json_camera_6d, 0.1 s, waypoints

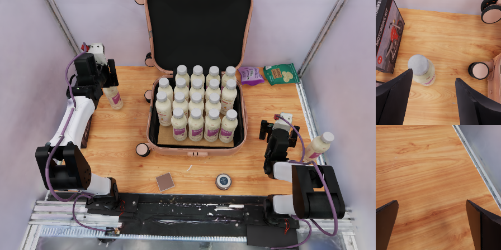R 386 20 995, 41 -64 66, 91 19 -37, 87. L -320 -197 940, -3 -56 83, 100 -4 1, 56. Camera 961, -2 -51 -86
{"right": {"position": [0.386, 0.020, 0.995], "rotation": [-0.109, -0.747, -0.656, 0.908, 0.195, -0.372], "gripper": 0.087}, "left": {"position": [-0.320, -0.197, 0.940], "rotation": [-0.028, -0.830, -0.556, 0.999, -0.042, 0.012], "gripper": 0.056}}

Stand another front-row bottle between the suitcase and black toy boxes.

{"right": {"position": [0.386, 0.020, 0.995], "rotation": [-0.109, -0.746, -0.657, 0.908, 0.195, -0.372], "gripper": 0.087}, "left": {"position": [-0.230, -0.143, 0.894], "rotation": [0.091, -0.862, -0.499, 0.979, 0.169, -0.114], "gripper": 0.057}}
